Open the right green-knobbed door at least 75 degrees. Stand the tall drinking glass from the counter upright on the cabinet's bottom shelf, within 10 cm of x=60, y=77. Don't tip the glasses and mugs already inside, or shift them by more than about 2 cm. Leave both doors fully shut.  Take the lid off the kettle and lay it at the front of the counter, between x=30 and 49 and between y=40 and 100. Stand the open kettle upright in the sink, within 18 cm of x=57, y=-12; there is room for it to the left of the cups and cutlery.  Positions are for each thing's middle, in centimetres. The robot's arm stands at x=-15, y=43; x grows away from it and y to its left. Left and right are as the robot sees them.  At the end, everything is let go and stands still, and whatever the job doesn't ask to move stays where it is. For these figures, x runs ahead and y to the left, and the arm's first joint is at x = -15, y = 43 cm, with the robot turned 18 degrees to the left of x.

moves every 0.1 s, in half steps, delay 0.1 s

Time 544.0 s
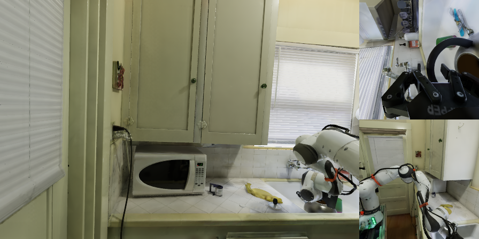C502 R761619548580513559485599499055e661527446

R420370444
R442380448
R460402449
R478440451498504504500
R489470456
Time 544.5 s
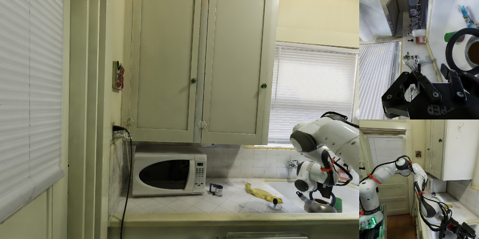C502 R749602546579511560487599500055e652512439

R493486464
R491490470
R489490476
R489488478
R489488480
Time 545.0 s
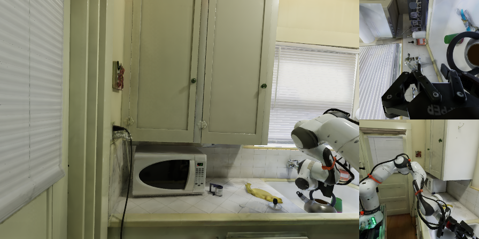C502 R748599542580512559486599499055e652508437

R494490484
R498492490
R500496496
hold
R502502506
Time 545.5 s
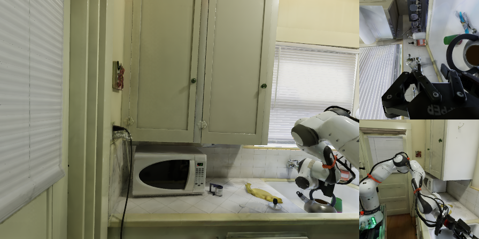C502 R747598540580513558485599499055e651505435

R500502506
R500502506
R502502506
R502502506
R502502506
R502502506
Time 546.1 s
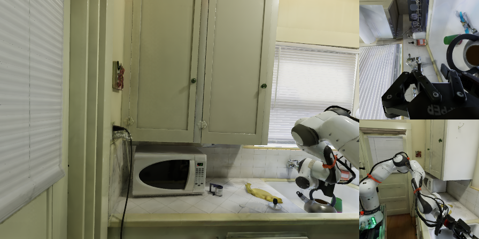C502 R747598540580513558485599499055e651505435

R502502506
R502502506
R502502506
R502502504
R502504504
R504504502
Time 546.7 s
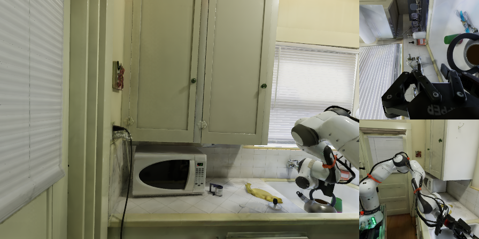C502 R747597540580513559485599499055e651505435

done
